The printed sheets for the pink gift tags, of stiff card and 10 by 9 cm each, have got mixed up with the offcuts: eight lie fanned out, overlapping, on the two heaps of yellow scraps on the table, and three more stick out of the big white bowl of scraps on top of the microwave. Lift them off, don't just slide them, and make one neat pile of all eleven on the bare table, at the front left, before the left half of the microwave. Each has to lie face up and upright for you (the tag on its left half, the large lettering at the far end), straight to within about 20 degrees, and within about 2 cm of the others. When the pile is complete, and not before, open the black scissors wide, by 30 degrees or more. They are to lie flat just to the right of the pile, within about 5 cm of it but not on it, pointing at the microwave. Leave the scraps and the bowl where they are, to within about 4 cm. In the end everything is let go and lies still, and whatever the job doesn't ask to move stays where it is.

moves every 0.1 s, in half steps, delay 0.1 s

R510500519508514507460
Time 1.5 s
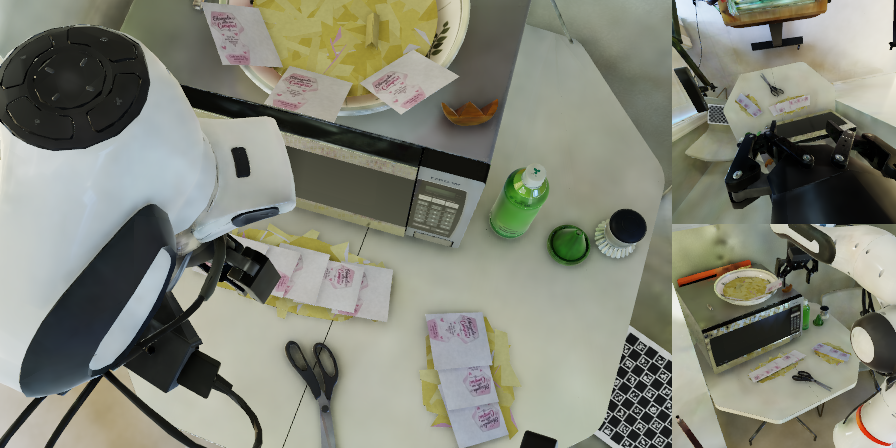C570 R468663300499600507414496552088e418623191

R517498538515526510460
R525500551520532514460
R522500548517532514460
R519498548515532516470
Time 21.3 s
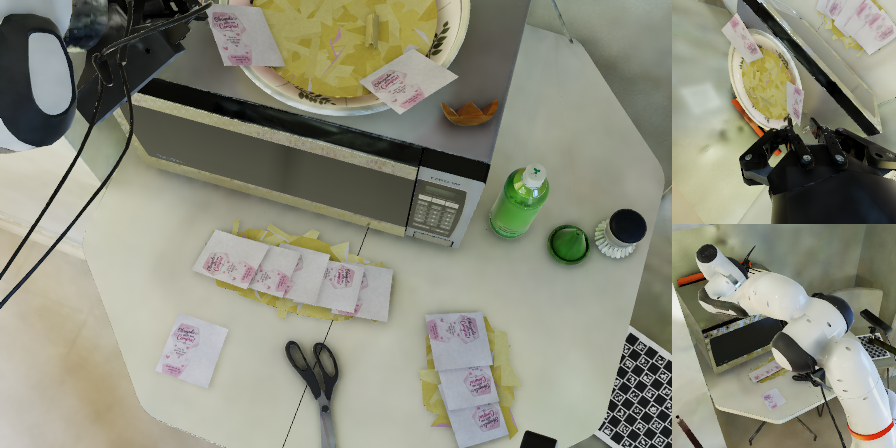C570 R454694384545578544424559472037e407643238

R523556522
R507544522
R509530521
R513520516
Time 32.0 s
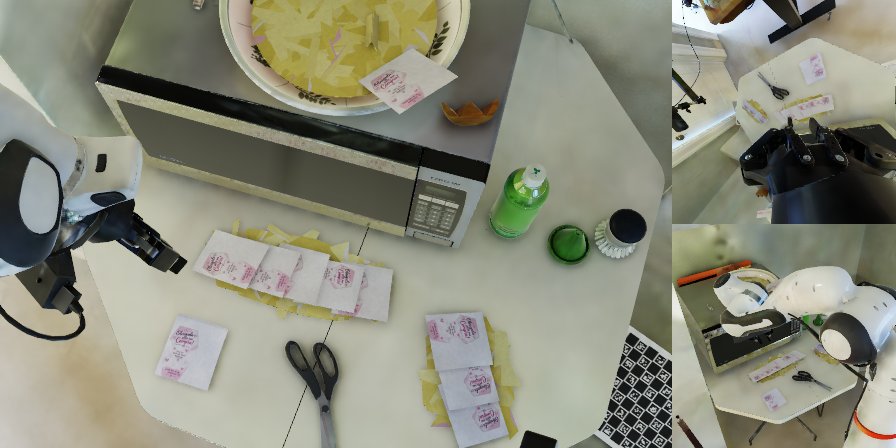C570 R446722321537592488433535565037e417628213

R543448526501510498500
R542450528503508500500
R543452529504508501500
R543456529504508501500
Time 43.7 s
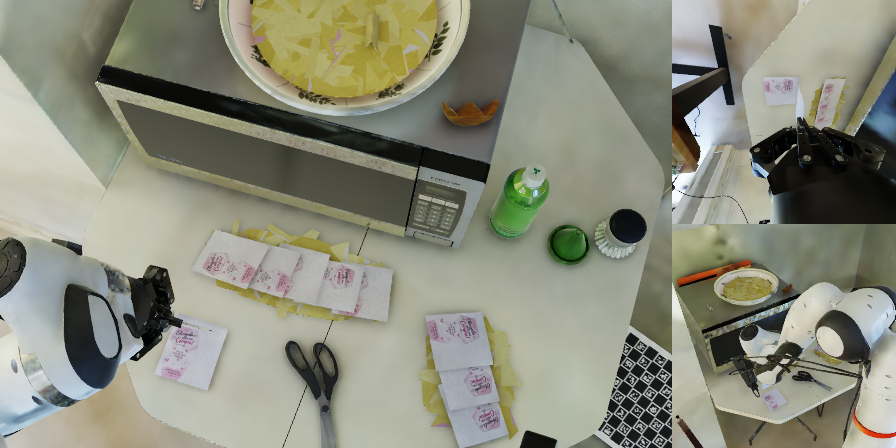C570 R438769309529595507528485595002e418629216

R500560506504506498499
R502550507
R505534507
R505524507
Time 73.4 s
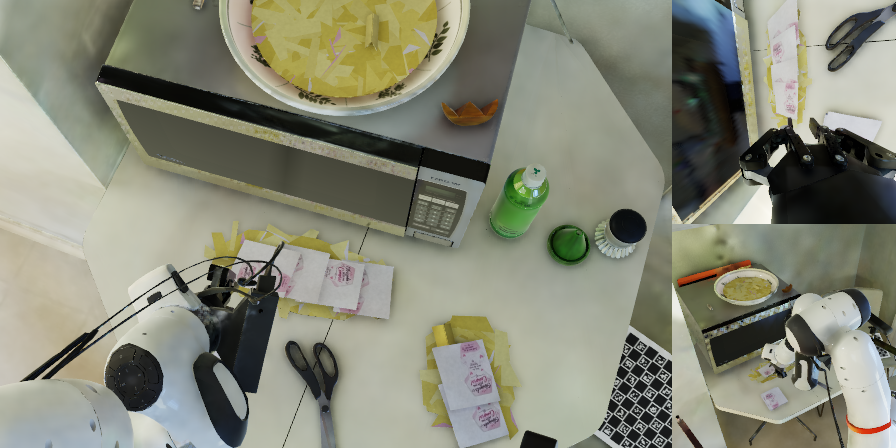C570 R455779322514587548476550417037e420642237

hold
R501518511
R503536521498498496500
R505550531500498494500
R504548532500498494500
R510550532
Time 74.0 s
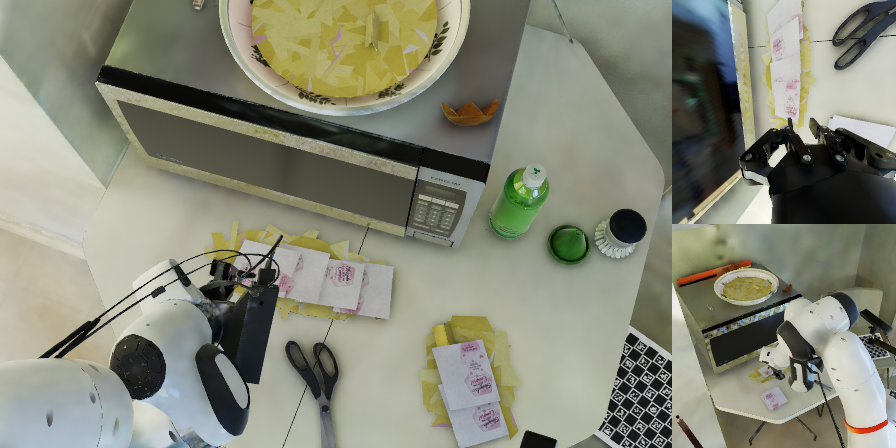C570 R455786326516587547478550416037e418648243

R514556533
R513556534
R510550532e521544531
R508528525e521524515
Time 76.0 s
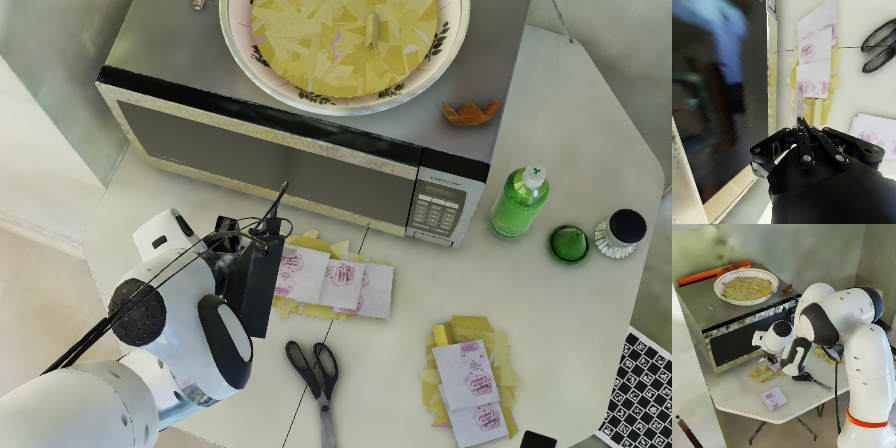C570 R459771338517586547479550416002e430640233

R500508506
R502498501
hold
hold
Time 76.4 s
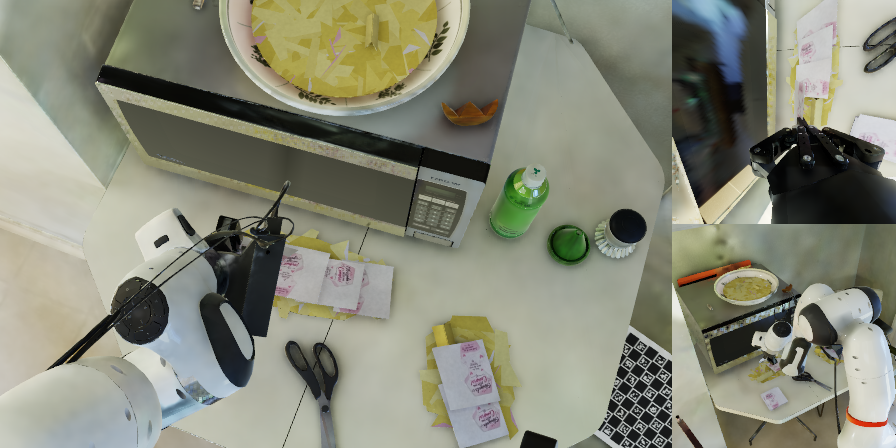C570 R459772338517587547479550416002e430641233

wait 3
R483494480490514499499
R464488459482528500499
R449480451479534497498
R457482455483536498498
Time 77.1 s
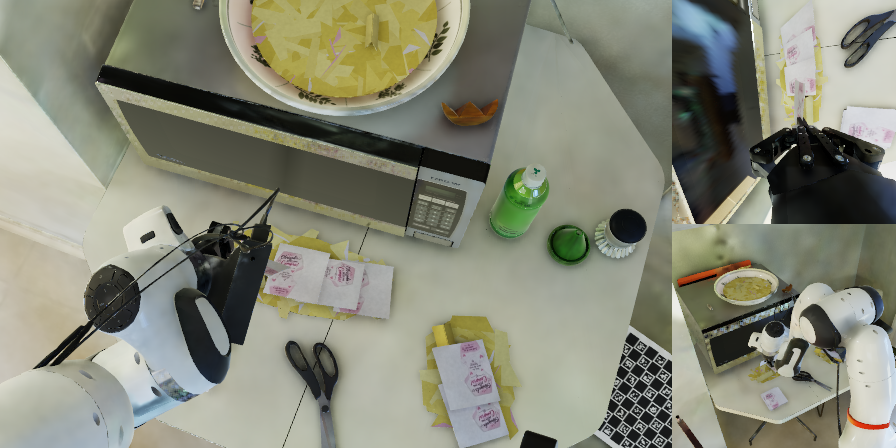C570 R454771333522590537468543415002e426638230

R473496461487538500498
R473496467492538501499
R471494470494538498498
R474494469496538499498
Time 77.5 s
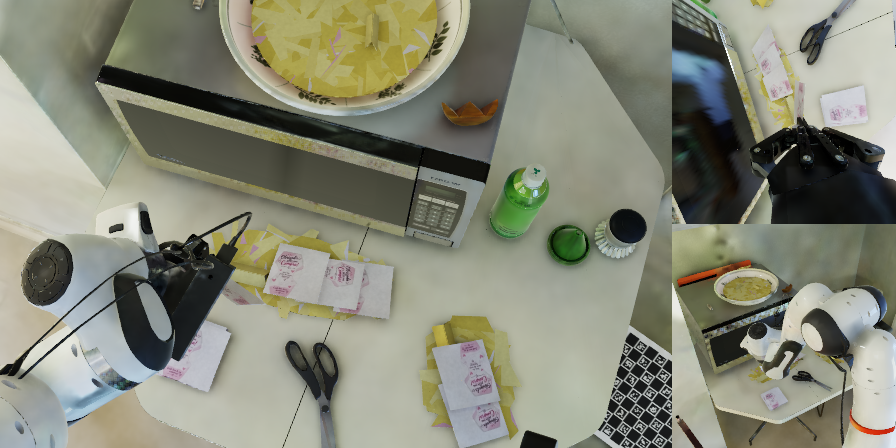C570 R447769325531593522446536424002e420634225

R478500473498538499498
R481502476498538499498
R480504477501538496498
R477502480503540497498
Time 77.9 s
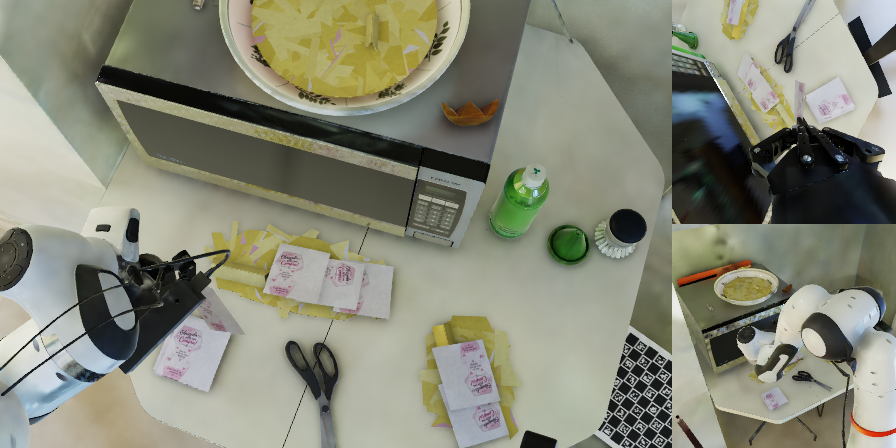C570 R442769319537592511427536442002e416633223

R482506482504538495498
R486508483504538495498
R486512485505538494498
R485516487507538495498
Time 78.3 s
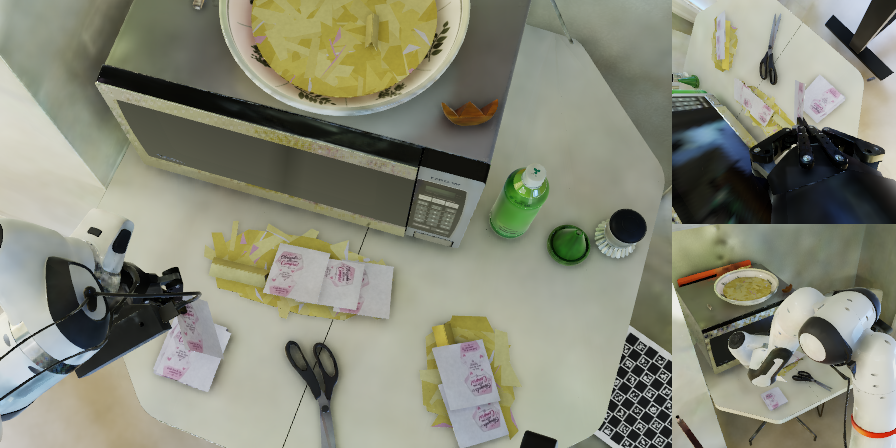C570 R439770315542591503415540467002e413633224

R488518490507538495498
R491520492505538494498
R493522496507538492498
R493524499508536491498
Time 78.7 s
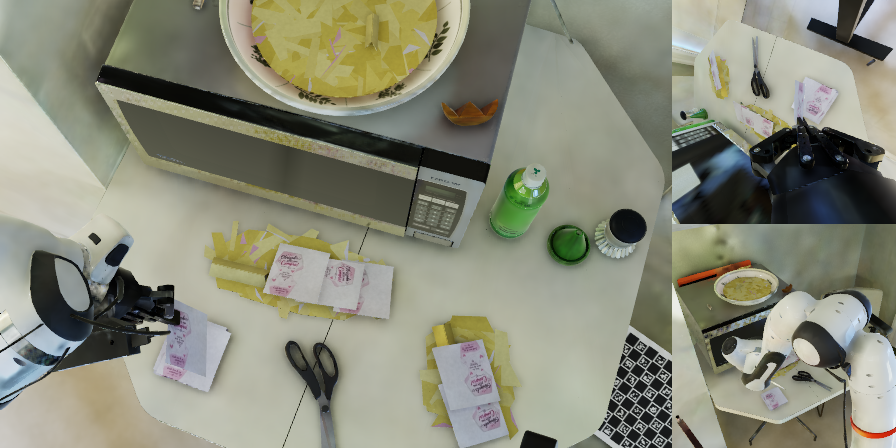C570 R436773312545589495411545494002e410635227

R497526497509536492499
R500524500509536489498
R500534503505520494498
R499546504e498524533
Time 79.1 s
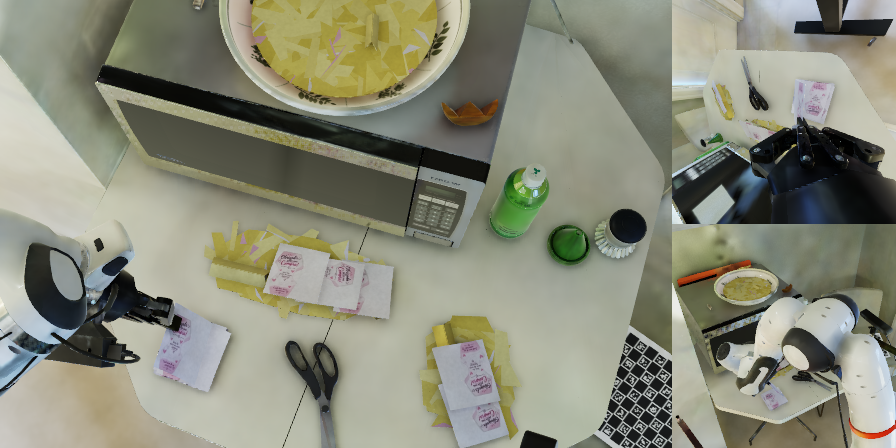C570 R436778311549587489415550518002e407639232

R500542503e505520525
R503528505
R491514508500500500514
R481512507500500500512
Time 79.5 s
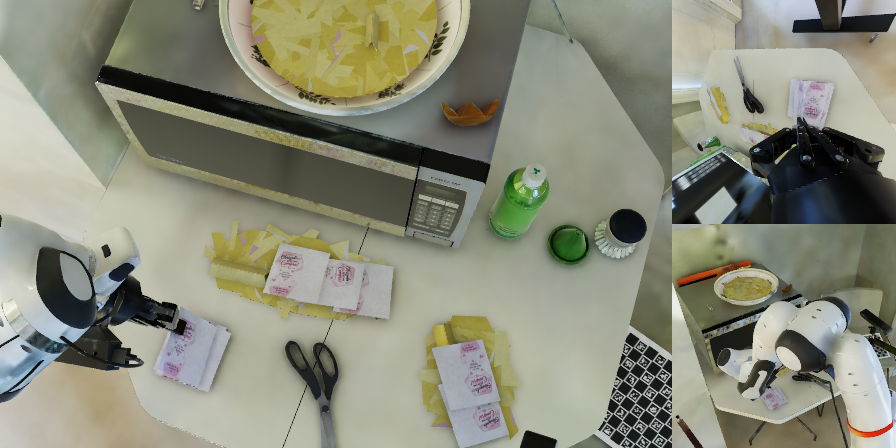C570 R436785311549587488416550520002e407642237

R478524507500500500519
R478530507500500500510
R485542505500500500517
R493544505500500500510
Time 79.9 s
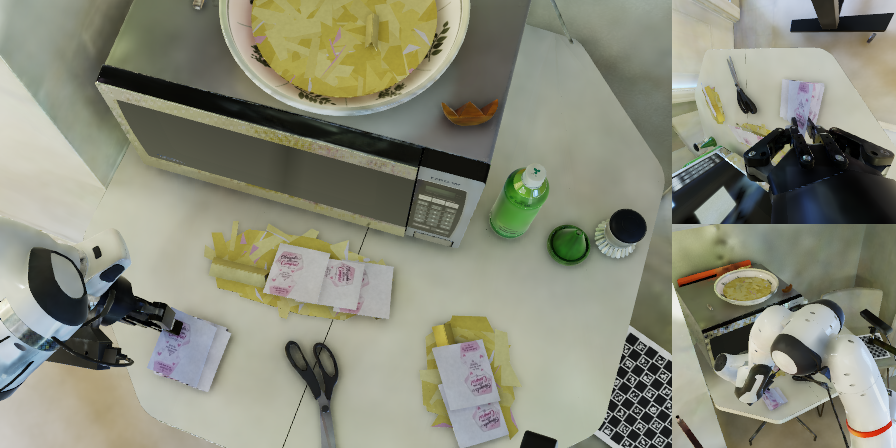C570 R432790312549586488416550519022e405645239

R502544504500500500513
R505542504502500501505
R491520508
R479500509
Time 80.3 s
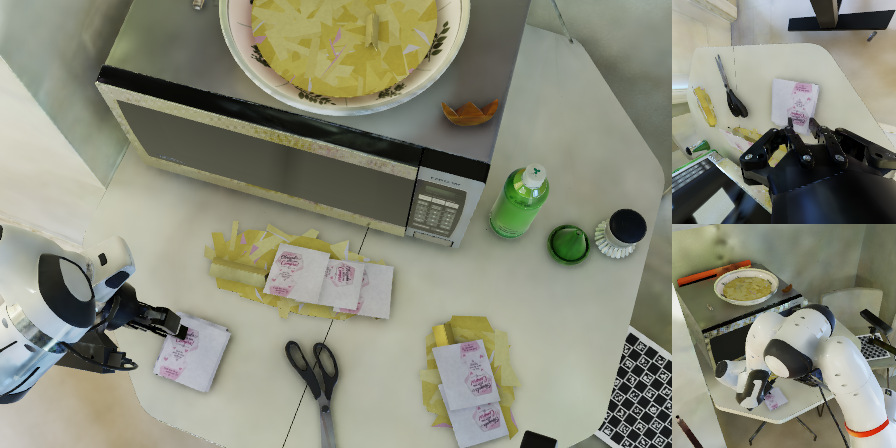C570 R431798312548587488416550520036e403649243

R472456511
R476430503
R489446501
R498484496
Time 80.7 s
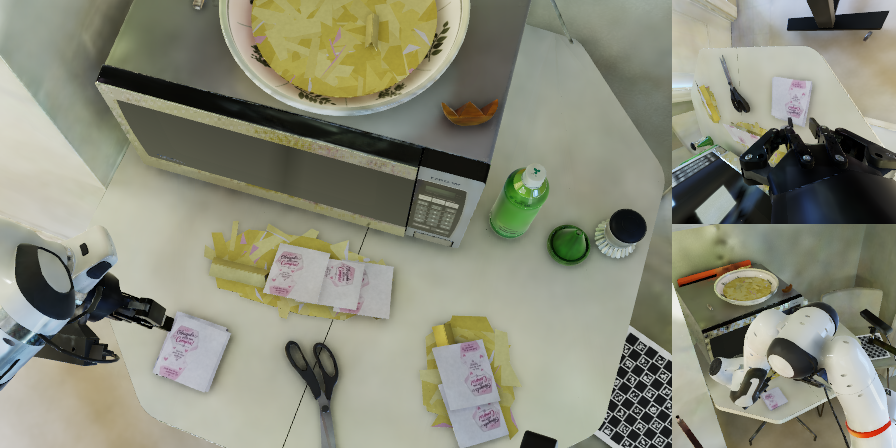C570 R427789314549587489416550520036e403646240

R500516497
R500510503
R499496504
R500496500
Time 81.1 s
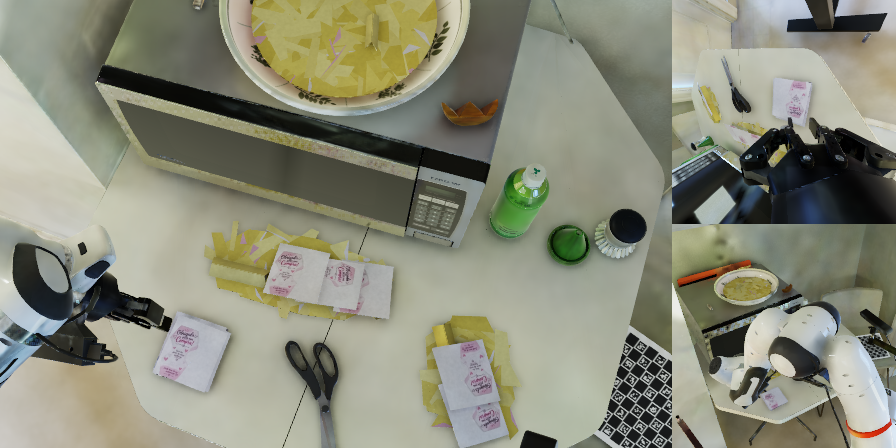C570 R427789314548587489415550520036e403645240

hold
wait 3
R513478500512508508500
R526456504524518515500
R548448502528524516500
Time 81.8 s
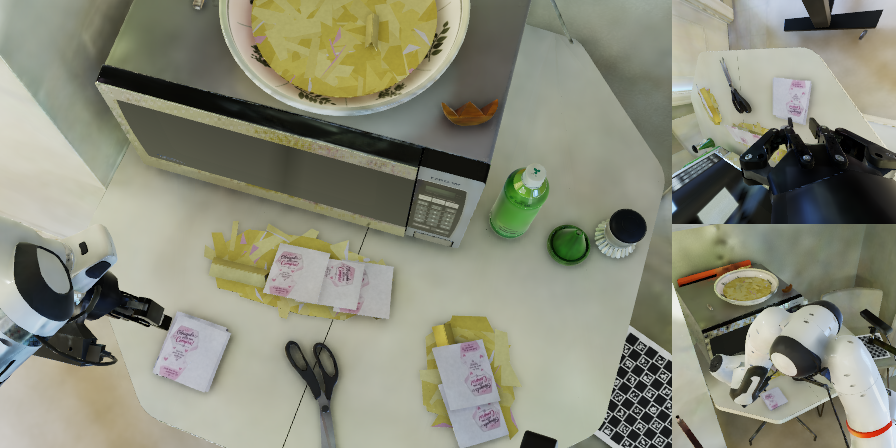C570 R428787314545589491415546526036e404644238

R558462500524528512500
R551486505522530508500
R547488506520532507500
R543488502519532506500
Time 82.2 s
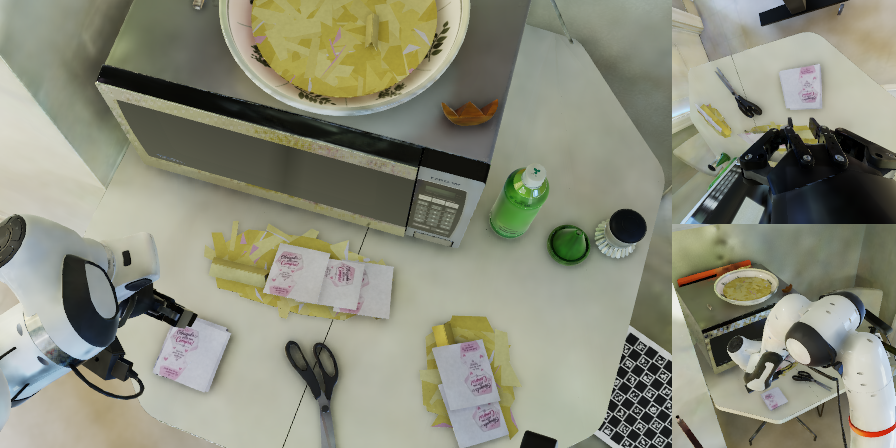C570 R439779315537593499420532551036e411637231

R539488504519534506500
R536494504522534505500
R534496503522532505500
R533496502522532505500
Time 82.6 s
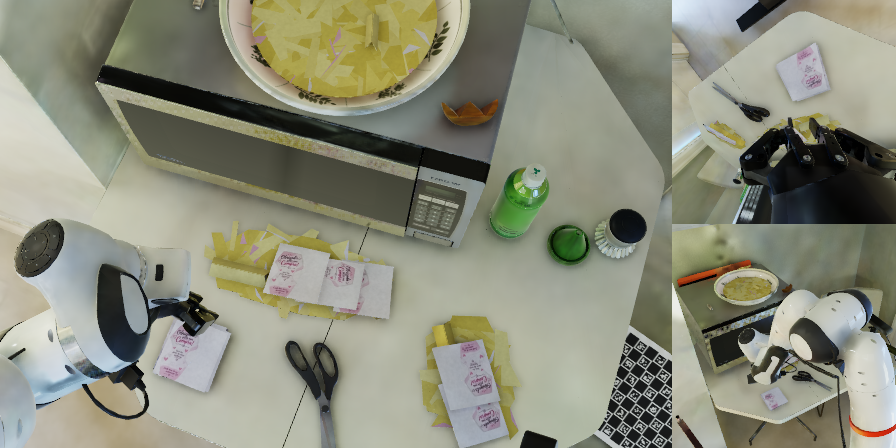C570 R447778316533594503435520573036e414636229

R531496503522532505500
R529496503522530508500
R526498501523530510500
R524498502523530510500
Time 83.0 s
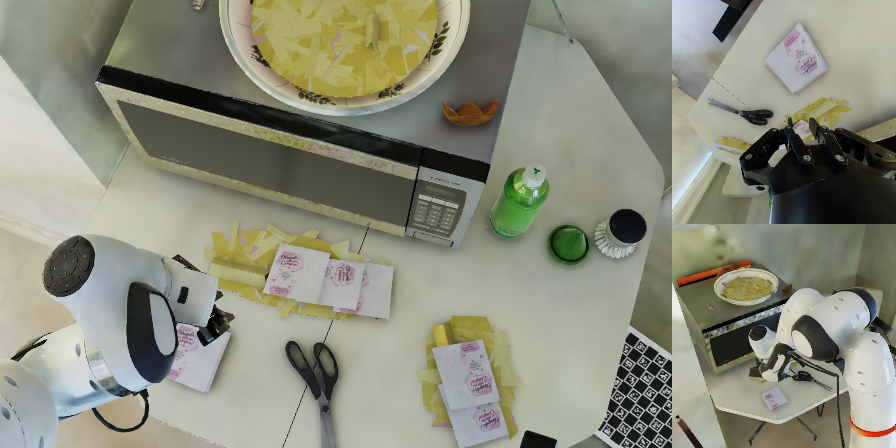C570 R454777317530595511454505589036e416636228

R524500502523530510500
R521500503524528512500
R523502504525528514500
R521502503525528514500
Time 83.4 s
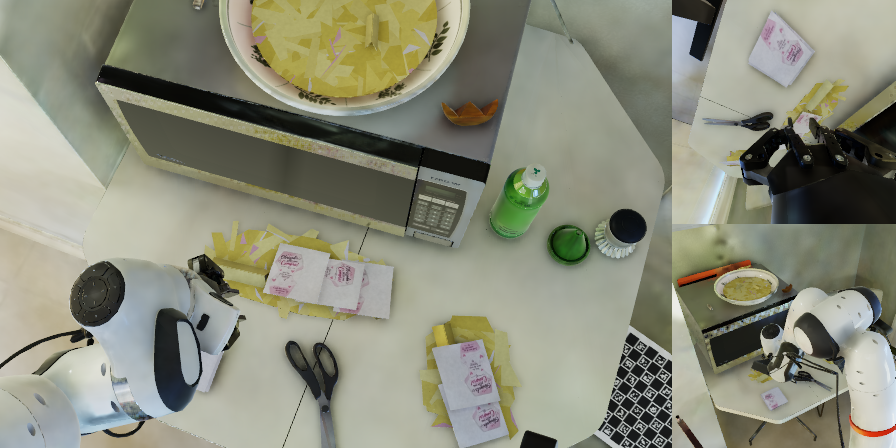C570 R458776318526594521475486596036e418635228

R520504504524528515500
R519504503524526515500
R520504504523524517500
R509504502515514510500
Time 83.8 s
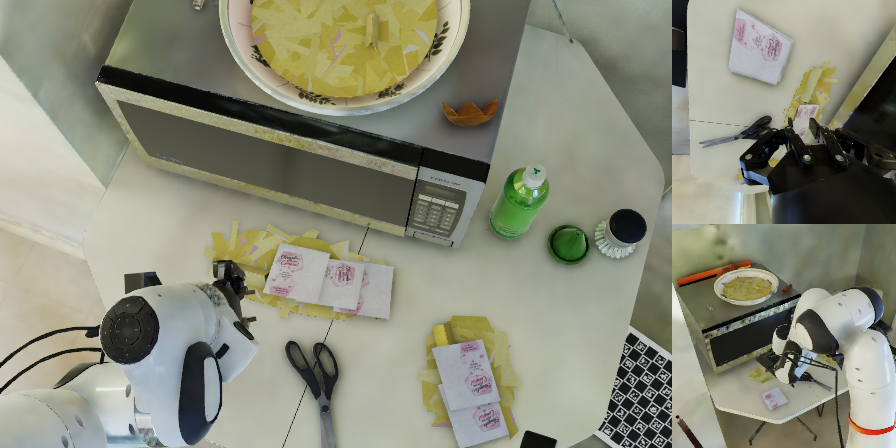C570 R463777318522592532497468595036e421636229

R507504504512512510500
R507504504515516513500
R513506503517516514500
R513510500518514513500
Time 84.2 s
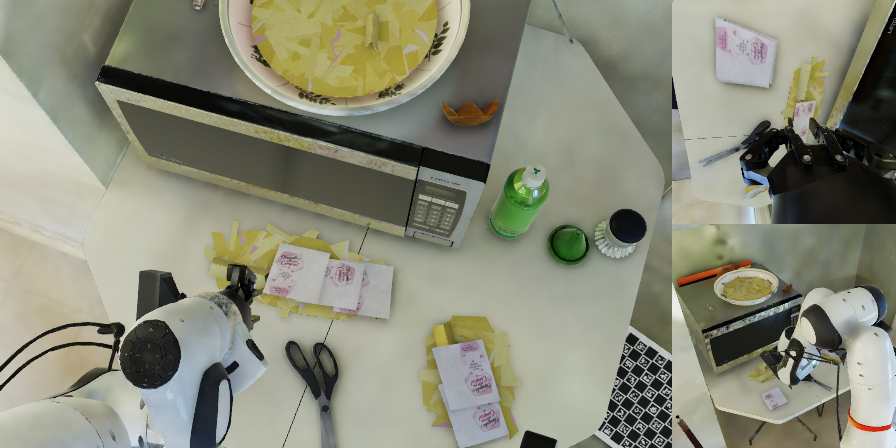C570 R465777319518590539511458590036e427637229

R503510505518516516500
R502510504517514514500
R504504501508506507500
hold
